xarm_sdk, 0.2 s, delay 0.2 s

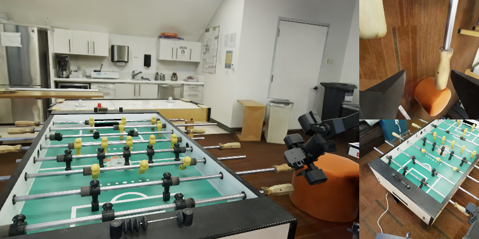R 410 -362 136, 43 -46 -78, 67 -41 62, 55. Camera 237 582 489, 59 -77 -22, -78 -62 6
arm.set_servo_cartesian([410.4, -362.0, 136.5, 141.6, 7.7, 52.6])
arm.set_gripper_position(548)

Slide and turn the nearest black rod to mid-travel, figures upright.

arm.set_servo_cartesian([402.8, -279.9, 130.9, 149.2, 5.1, 55.5])
arm.set_gripper_position(547)
